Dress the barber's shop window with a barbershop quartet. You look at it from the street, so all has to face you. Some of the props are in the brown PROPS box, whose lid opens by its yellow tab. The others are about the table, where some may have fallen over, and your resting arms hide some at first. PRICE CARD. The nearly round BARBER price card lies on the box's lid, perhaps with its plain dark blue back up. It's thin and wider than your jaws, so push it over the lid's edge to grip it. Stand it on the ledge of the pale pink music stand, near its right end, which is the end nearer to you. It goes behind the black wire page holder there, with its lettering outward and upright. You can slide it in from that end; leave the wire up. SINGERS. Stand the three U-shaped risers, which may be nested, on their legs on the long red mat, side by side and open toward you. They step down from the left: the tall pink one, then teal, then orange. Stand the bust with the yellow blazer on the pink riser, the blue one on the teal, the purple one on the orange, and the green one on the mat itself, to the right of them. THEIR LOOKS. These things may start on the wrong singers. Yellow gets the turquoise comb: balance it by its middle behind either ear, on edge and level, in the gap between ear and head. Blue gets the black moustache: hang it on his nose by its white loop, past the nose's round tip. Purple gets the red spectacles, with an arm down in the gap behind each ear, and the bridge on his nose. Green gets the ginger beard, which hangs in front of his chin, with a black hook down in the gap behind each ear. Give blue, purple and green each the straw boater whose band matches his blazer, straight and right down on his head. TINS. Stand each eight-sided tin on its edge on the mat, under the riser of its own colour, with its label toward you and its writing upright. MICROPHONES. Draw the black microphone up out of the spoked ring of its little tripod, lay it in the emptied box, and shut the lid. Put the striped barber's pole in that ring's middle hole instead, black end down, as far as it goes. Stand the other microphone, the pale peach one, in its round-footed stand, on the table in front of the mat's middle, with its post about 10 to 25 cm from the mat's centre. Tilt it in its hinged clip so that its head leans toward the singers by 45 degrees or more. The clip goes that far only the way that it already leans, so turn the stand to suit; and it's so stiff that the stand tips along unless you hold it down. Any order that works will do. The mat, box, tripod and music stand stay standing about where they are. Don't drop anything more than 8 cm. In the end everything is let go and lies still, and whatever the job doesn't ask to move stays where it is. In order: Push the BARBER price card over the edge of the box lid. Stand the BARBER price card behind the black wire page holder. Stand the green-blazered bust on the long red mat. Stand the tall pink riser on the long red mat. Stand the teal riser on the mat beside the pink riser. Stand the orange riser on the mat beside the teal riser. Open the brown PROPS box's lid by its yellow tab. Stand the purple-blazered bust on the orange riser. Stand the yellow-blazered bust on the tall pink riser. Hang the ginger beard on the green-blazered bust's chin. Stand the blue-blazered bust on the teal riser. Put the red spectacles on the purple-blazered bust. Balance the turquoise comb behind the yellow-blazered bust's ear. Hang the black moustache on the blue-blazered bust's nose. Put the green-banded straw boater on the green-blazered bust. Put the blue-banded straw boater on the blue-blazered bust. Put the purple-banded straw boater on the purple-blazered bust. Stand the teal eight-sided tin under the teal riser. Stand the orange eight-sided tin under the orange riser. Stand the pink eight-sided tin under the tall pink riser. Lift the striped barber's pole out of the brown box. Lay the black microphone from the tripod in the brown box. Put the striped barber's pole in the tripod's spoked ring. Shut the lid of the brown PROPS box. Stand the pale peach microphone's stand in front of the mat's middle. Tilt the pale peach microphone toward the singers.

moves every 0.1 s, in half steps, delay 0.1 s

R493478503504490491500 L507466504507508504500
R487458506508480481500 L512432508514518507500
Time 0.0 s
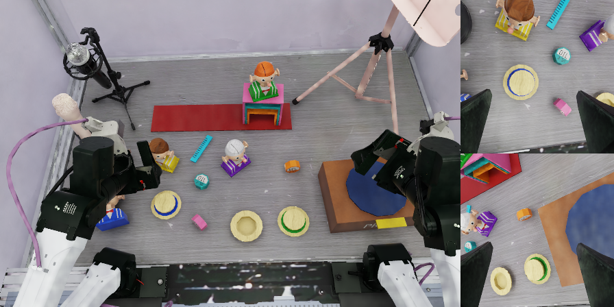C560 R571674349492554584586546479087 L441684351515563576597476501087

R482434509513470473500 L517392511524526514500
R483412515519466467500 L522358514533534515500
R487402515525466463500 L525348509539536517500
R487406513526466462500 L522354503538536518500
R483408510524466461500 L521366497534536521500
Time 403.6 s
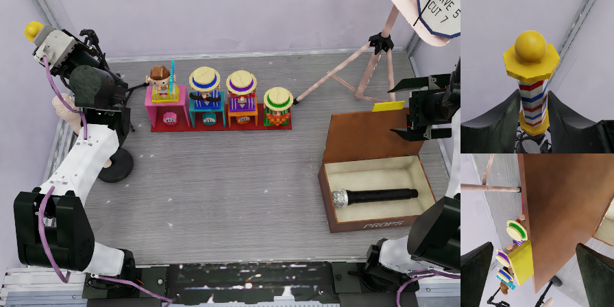C560 R592677382492582556506557418086 L400629401422469554562462568027

R492514497496496502500
R492516497495496504500
R491512499498496503500
R493510500
R494510498
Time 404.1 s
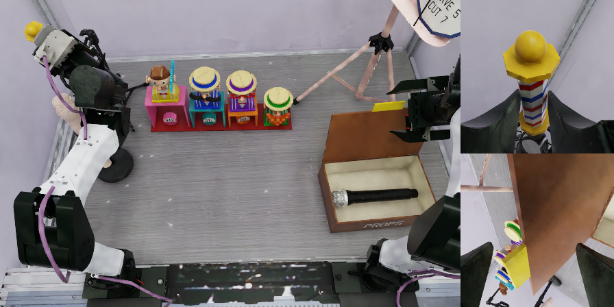C560 R592679382492583555506555417086 L400629401422469554562462568027

R494506501
R496504502
R496504502
R496502502
R497504501
R497504501
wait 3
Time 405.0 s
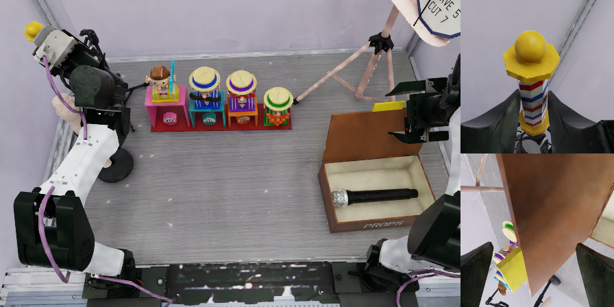C560 R591679382491583554506555417086 L400629401422469554562462568027

hold
hold
hold
hold
R501496488500500500460
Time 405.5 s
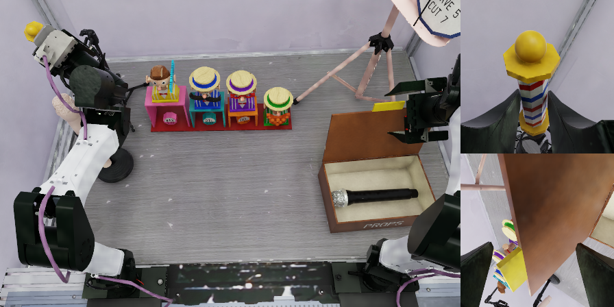C560 R591679382490583555507555417086 L400629401422469554562462568027

R503492478503500499460
R503490466504500501466
R504488455507500500494
R504490440507502500500
R505492431508502498500
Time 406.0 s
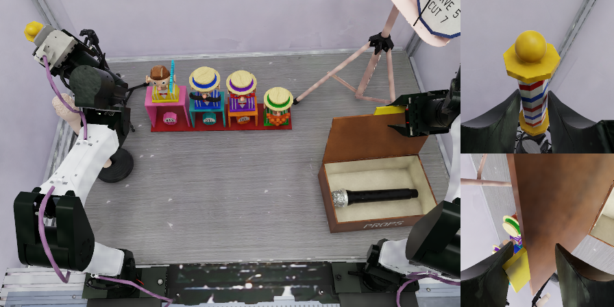C560 R591678378489581558507559419043 L400629401422469554562462568027

R507496418511500498500
R508498409513500499500
R506506401514498500500
R502512400514496500500
R494522402514490504500
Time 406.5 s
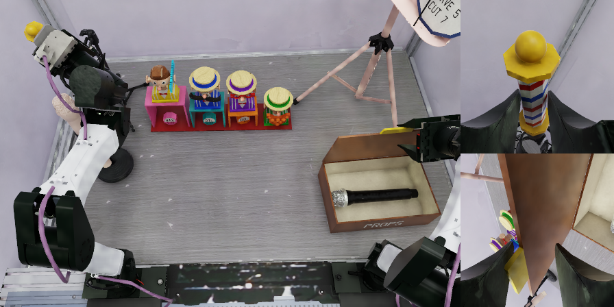C560 R594679364492575565505566425043 L400629401422469554562462568027

R490528404514486507500
R485536411515482510500
R479540416517480511500
R472540426517478511500
R470536434519476511500
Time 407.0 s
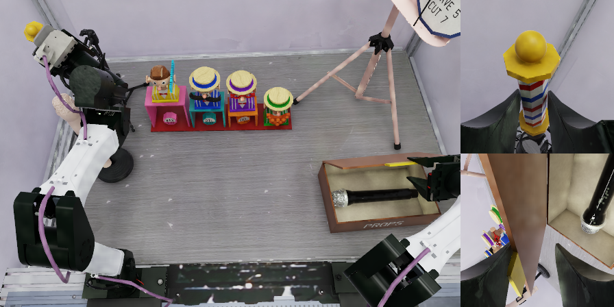C560 R598686347490570571503571430043 L400629401422469554562462568027

R472538445522476510500
R475544452524478511500
R479552459524478511500
R485556466527480511500
R493558471529482507500
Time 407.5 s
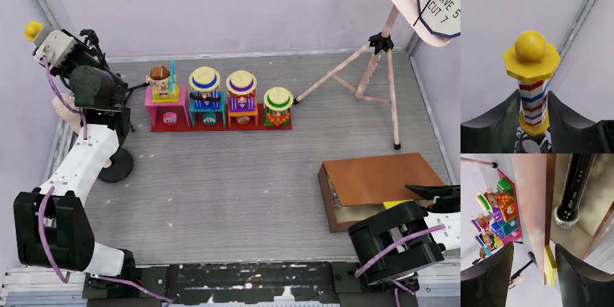C560 R598699336480563575503577436043 L400629401422469554562462568027

R499556473531484504500
R499534483526488501500
R505528489524490497500
R504522493521492495500
R505518496518496498500
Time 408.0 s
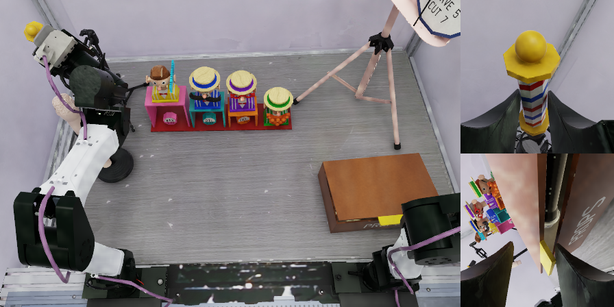C560 R598711331471553579504584445043 L400629401422469554562462568027

R502514497515500503500
R503510499515500503500
R501500503512502503500
R499500502511502505500
R498496503510502507500
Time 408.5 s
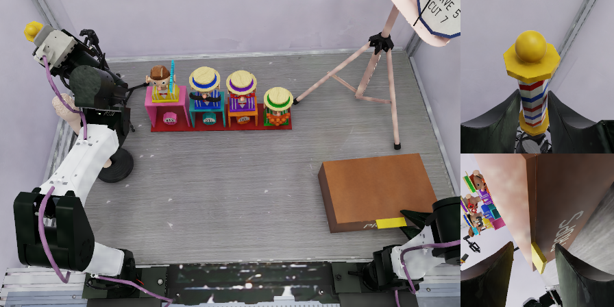C560 R600717330469550581508586450043 L400629401422469554562462568027

R498498503509504508500
R496498502511504509500
R496498502509504508500
R496498502511504509500
R497494505509502508500
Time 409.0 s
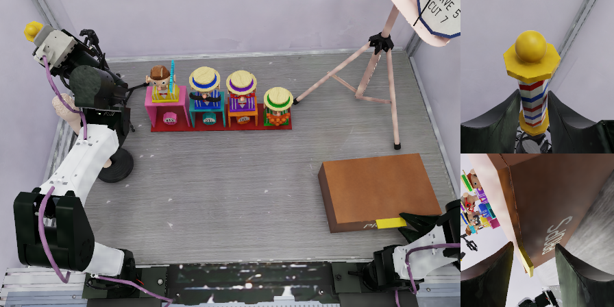C560 R600720329468548582508588453043 L400629401422469554562462568027

R496488507508504510500
R496484507506504509500
R497484505506504506500
R497484505504504508500
R497484505504504508500
